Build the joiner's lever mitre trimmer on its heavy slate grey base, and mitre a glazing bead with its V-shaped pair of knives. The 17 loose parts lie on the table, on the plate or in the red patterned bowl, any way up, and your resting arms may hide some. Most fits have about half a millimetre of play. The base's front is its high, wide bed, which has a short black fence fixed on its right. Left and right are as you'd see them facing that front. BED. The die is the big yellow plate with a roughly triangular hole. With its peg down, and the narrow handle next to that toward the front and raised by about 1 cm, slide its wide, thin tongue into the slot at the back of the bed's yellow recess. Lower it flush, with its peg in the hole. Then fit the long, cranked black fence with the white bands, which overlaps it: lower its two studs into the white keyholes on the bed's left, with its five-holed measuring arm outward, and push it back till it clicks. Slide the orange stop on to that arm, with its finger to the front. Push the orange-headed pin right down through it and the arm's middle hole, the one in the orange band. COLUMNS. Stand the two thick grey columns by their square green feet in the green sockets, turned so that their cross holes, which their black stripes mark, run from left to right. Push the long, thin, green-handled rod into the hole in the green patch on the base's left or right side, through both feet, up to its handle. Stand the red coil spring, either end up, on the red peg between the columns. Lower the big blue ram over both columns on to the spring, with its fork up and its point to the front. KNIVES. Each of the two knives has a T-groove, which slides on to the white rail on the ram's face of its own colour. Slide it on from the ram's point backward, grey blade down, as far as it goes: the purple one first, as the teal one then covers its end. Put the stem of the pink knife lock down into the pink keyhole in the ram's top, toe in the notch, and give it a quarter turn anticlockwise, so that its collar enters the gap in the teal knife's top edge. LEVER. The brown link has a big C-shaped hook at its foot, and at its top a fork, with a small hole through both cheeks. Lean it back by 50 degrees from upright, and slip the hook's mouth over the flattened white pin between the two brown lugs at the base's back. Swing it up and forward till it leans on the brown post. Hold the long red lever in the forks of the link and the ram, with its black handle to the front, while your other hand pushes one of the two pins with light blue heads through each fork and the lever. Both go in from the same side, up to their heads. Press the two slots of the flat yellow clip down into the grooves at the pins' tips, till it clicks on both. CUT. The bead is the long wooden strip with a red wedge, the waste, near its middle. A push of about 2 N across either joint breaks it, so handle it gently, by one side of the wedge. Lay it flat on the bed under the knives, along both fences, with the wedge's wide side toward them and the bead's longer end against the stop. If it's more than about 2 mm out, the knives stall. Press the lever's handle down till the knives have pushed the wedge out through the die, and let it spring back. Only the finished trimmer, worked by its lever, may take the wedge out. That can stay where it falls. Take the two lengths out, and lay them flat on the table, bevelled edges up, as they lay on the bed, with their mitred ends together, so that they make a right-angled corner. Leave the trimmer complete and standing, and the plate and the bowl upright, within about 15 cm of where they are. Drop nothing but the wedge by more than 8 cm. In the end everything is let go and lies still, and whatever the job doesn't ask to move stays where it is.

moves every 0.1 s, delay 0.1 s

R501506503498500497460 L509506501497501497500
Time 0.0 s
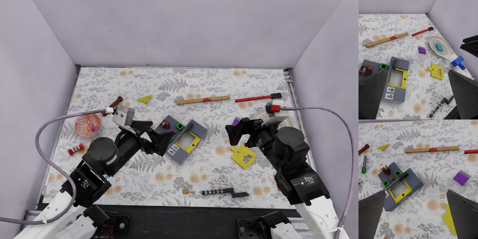C563 R549655328469532589594527523093 L486645321562510578573457447093

R501512506495499494460 L518513503494502495500
R501520509492498489466 L529522504490503491500
R501523511491497486493 L536526503488504488500
R501515509493497488500 L531517502490503488500
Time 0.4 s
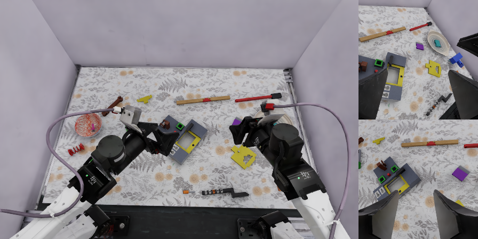C563 R549661329470540586595524522051 L491651321564515575571452448093

R503512507494496488500 L530513501490502486500
R504512508494496487500 L531510500490501484500
R503514508493495486500 L533514499490501484500
R503519508492494485500 L534520497488501484500
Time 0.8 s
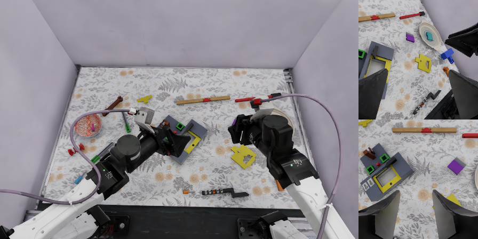C563 R549668331471552581596516524049 L500660321569519570565440453093

R504521507491494485500 L533520496487500484500
R505518506492494486500 L530515496489500484500
R506520506490493485500 L529514494489500484500
R507524506488492483500 L528515493489499485500
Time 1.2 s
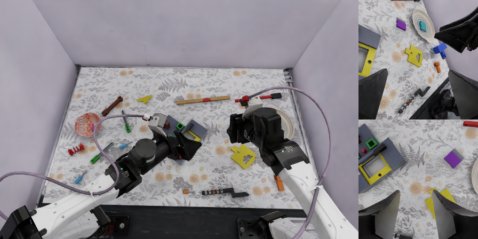C563 R549676333474564572596507528049 L510670318572524565558428462093

R507528506486490482500 L525513492489499486500
R509532504485489481500 L523512492490499487500
R511533502484488481500 L518508494492499488500
R512531500484488482500 L515505495493498489500
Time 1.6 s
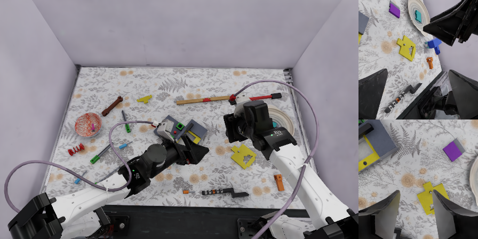C563 R550686335479578559593498536049 L517678315575526561552420471093

R513530499483487483500 L512503496494498490500
R514530498483487483500 L510501496495498491500
R515530496482486484500 L507498498498498493500
R515530494482486484500 L505497500499499495500
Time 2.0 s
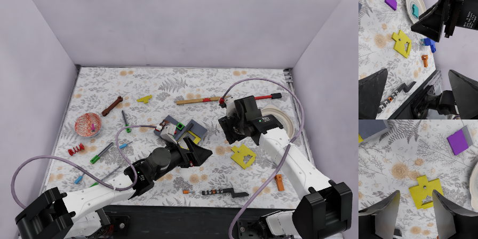C563 R552697335485590541588493548049 L520681313576526560548415477093

R515529492481486486500 L503495501500499496500
R515526492482486487500 L502495501501499496500
R513517493487489490500 L502495501501499497500
R513513492488490492500 L502496501501499497500
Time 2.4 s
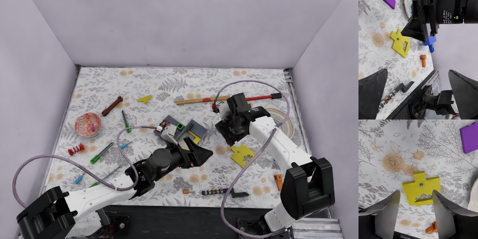C563 R554707334491597522580494559049 L521681312576525560546414478093

R512509492489491493500 L501497501
R510507495491493494500 L501498501
R509508495491494494500
R509507493491494494500
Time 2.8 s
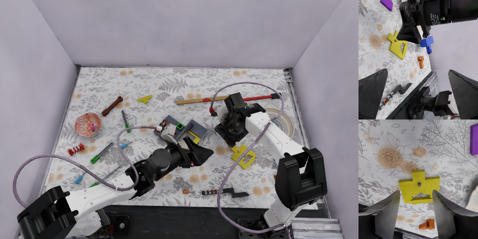C563 R556711333494599513575496565049 L521680313576523560544413478093

R509505494492495495500
R509505494492495495500
R509506494492495495500
R508505494492495495500
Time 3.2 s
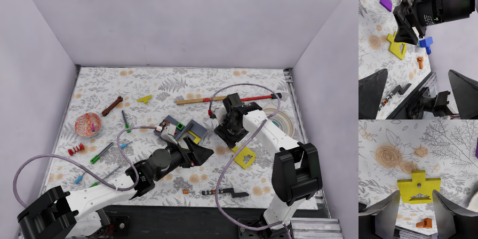C563 R557714332496600508573498569049 L521680313576523561544413477093

R508505494493495496500
R508502494494496496500
R507499495496497497500
R507498496497498497500
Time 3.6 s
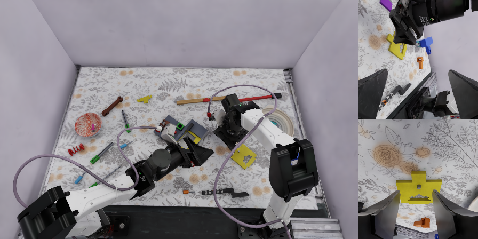C563 R557716332498600503570499571049 L521680313576523561544413477093

R506497497497499498500
R506497497497499498500
R506497497497499498500
R505498497497499498500
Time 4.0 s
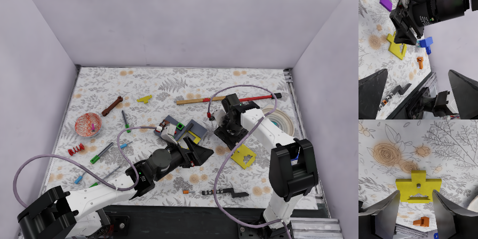C563 R558715331498600502570500572049 L521680313576523561544413478093

R504500497
R502500497
hold
hold
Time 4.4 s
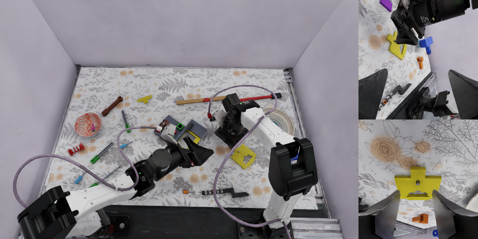C563 R559715331500600500569500572049 L521680313576523561544413478093

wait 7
R500504502
R501508502
R502512503501501499500
R503516502
R502520501
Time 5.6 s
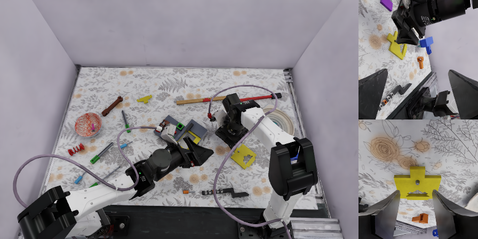C563 R559715331500600500569500572049 L521680313576523560544413478093

R502522498
R502520497
R502518497
R502517497
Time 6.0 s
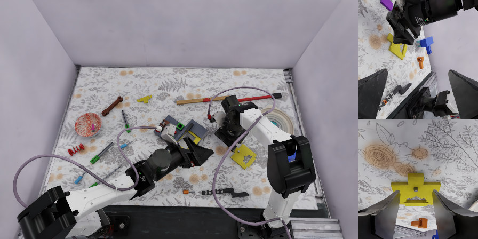C563 R559719331500600500569500572049 L521680313576523560544413478093

R502516497
R502516496
R502516496
R502515496
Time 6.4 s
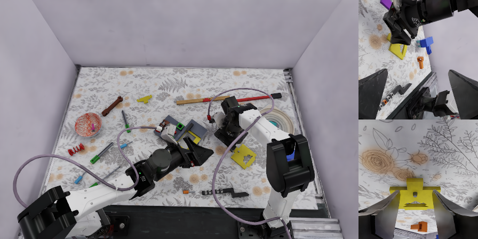C563 R559722332500600501569499572049 L521680313576523560544413478093

R502513495
R502511496
R502509495
R502509495
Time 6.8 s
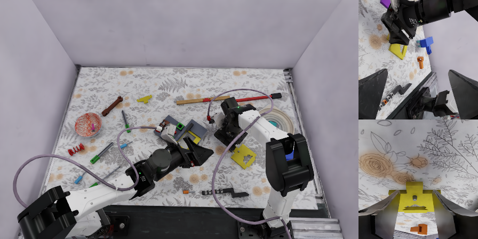C563 R559723332500600501569499572049 L521680313576523560544413478093

R502509495
R502509494
R502508495
R501505497
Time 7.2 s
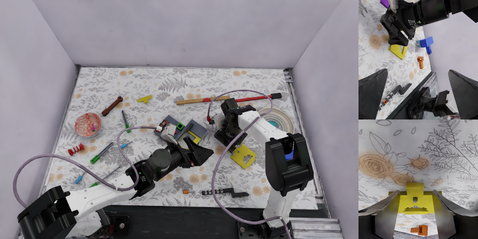C563 R560724331501600500569500572049 L521680313576523560544413478093

hold
hold
hold
hold
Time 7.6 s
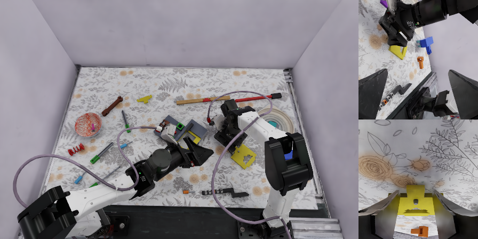C563 R560725331501600500569500572049 L521680313576523560544413478093

hold
R500499499500501500460
R500499499500500500460
R500499499500501500464
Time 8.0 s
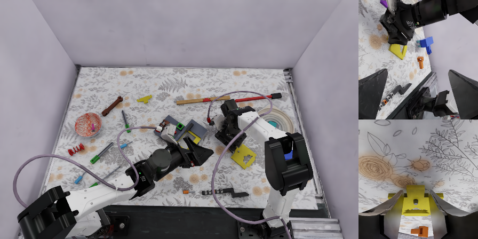C563 R560725331501600500569500572031 L521680313576523560544413478093

R500499499500500500476
R500499499500500500476
R500499499500500500476
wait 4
R500495500 L499500500500500500460
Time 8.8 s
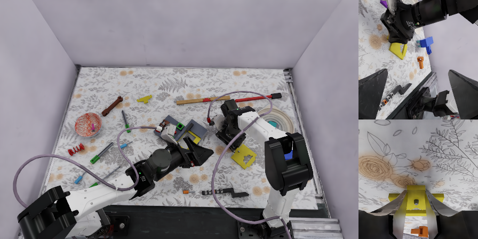C563 R560725331501600500569500572026 L521680313576523560544413478093

R499490499 L499500500500500500460
R499483500 L499500500500500500460
R499476501 L499500500500500500471
R497468502502502502490 L499500500500500500475
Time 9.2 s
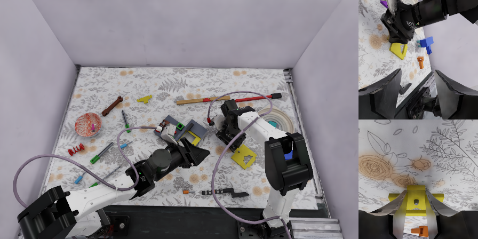C563 R560725330501600499570500572026 L521680313576523560544413478045

R494460506504503503490 L499499500500499500487
R488455511506508507490
R483454512506512509490
R477452512506516513490
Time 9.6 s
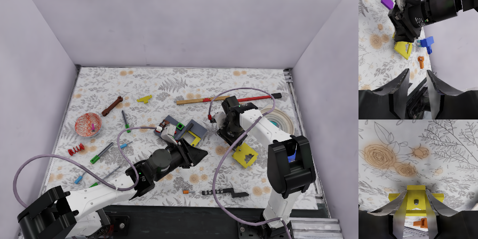C563 R559718331500600501572500569026 L521681313576524560544413478026

R473451510505519516490
R470449509505521518490 L500498500
R469447508505522519490 L500498500
R468447507504522521490 L500498500
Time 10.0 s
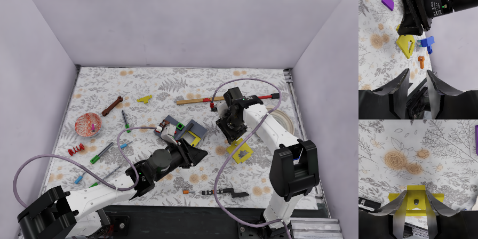C563 R553708335490599506583505556026 L521681313576524560545413478026

R467447506503522521490 L500498500
R467449506502522522490 L500498500
R469451505502520521490 L500498500
R475460504502515518490 L500498500
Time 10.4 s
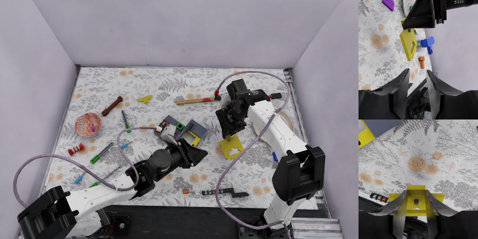C563 R546698336477597511591517538026 L521681313576524561545413478026

R478462503502513516490 L500498500
R480464504502511515490 L500498500
R482467505503509514490
R483467505504507513490
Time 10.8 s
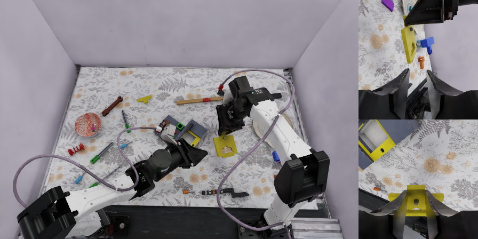C563 R541693336469594514593527525026 L521681313576524561545413478026

R484468505504506512490
R485469506505505512490
R485469507505505512490
R485469507505504511490
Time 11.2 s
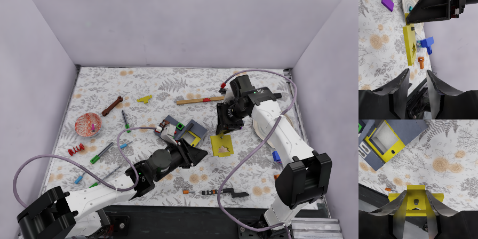C563 R539690336464592514593533518026 L521680313576523561545413478026

R487470508506503510490
R487470508506503510490
R487471508506503510490
R489472508507502509490
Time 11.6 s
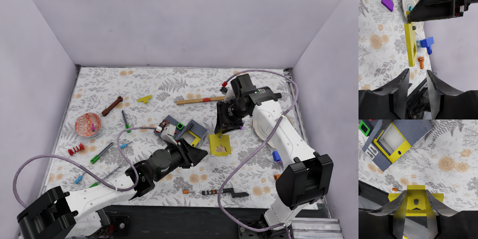C563 R537688336462591515592537513026 L521680313576523561545413478026

R490473508507501508490
R491474509508500508490
R492475509508499507490
R492476509508499507490
